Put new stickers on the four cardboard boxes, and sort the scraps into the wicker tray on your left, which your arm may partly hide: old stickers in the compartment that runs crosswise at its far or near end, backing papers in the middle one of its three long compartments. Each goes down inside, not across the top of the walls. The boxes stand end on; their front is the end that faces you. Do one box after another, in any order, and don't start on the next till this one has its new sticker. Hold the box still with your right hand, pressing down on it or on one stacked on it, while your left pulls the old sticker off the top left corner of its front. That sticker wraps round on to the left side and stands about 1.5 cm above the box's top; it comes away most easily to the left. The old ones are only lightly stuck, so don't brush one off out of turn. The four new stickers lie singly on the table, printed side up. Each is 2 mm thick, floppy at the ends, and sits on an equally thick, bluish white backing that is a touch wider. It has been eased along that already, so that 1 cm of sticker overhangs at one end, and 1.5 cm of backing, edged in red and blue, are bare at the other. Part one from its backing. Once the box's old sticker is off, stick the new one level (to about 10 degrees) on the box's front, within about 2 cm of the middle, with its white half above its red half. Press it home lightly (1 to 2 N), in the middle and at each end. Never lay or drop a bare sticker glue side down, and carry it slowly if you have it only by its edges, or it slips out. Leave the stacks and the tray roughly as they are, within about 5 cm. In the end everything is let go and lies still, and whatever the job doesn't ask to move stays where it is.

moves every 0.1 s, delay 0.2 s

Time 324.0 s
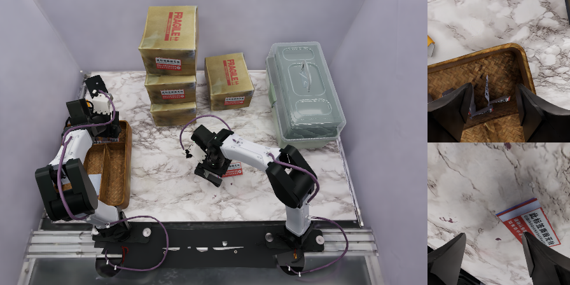C562 R506739341485599497542509591070 L402723386512571569599498484054

R501482489499511500500
R500483491500507500500
R500484493501504500500
R500484494
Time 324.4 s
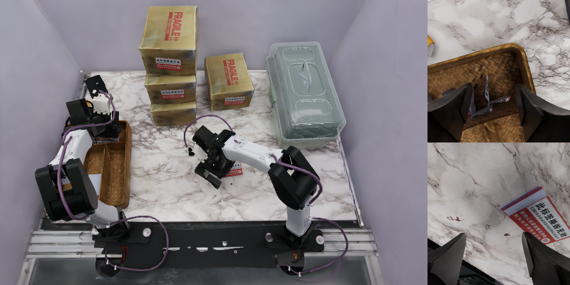C562 R506738339485599497551511585070 L402723386512571569599498484054

R500484494
R499484495
R499485496
R499490499
